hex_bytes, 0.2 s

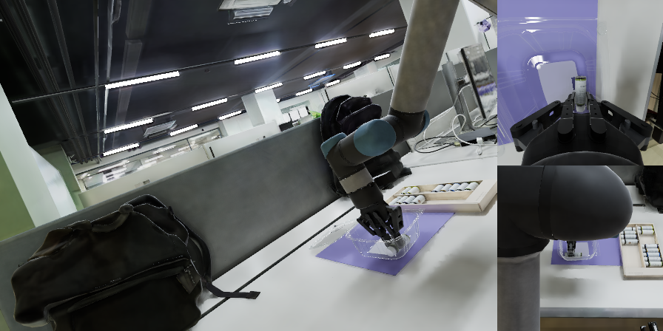R 255 350 661, 12 97 -21, 47 -24 -85, 21. Camera 381, -2 5 100, 93 37 0

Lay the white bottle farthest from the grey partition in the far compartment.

7FE834730800800800FFF
